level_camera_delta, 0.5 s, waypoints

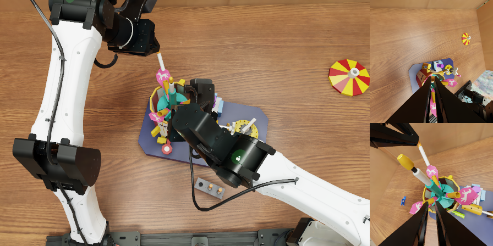R -19 661 266, -41 60 69, 89 42 18, 14. L -70 610 397, 50 83 24, 85 -42 -32, 7. Camera 886, 0 94 33, 100 0 0

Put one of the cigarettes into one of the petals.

R500499500500500500501 L500519494499498503493
